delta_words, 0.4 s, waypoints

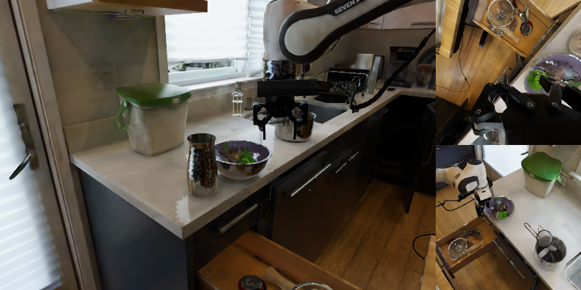R 173 257 725, 8 99 8, -99 7 15, 78. Camera 403, 0 36 93, 100 0 0

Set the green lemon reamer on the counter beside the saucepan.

R left 103 down 32 away 91 tipnear 1 cw 21 tipleft 2 open 1
